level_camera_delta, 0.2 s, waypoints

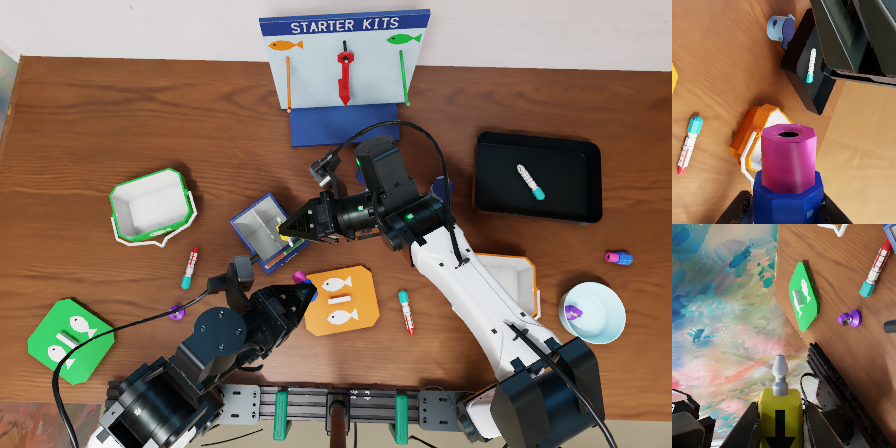R -76 636 152, -93 34 -14, 33 94 7, 15. L -49 620 49, 66 53 53, 38 -85 37, 23. Camera 874, 0 97 25, 100 0 0

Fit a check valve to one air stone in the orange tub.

R494496489492498504485 L499498507502504499477
